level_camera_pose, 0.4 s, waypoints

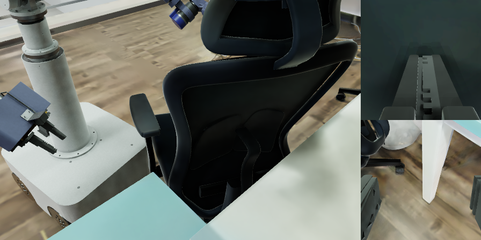R -299 479 488, 70 70 -11, -15 -1 -99, 41. L 355 558 758, 31 58 -75, -93 1 -37, 0. Camera 1353, 0 64 77, 100 0 0
R425620372570570489485499401041 L589640439531558425407501463000

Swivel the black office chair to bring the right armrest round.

R425620372570570490486500401041 L585640435531558425407501463000
